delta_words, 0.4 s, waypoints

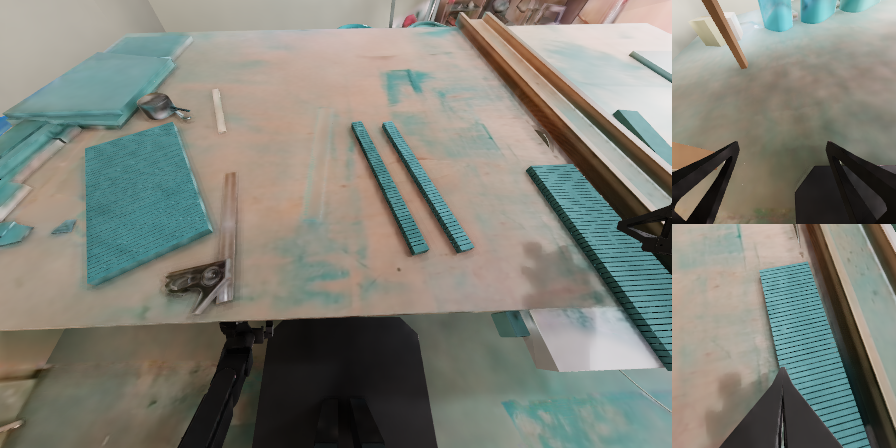R 472 287 160, 11 81 58, 99 -1 -17, 0. L -273 712 83, -8 53 84, 99 15 0, 100. Base. Camera 362, 0 87 50, 100 0 0

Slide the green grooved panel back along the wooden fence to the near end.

R left 12 up 2 away 7 tipnear 2 ccw 2 L right 0 close 1 B500500500
